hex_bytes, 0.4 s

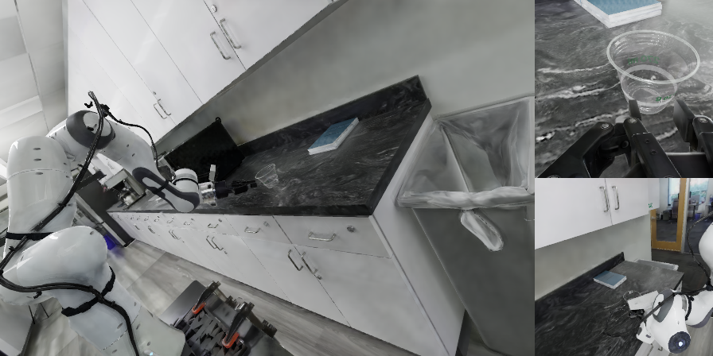R -275 326 1035, 89 41 20, 22 -1 -98, 37. Camera 382, -19 30 93, 85 53 0

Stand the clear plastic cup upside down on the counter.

7FD7F5965800800800000
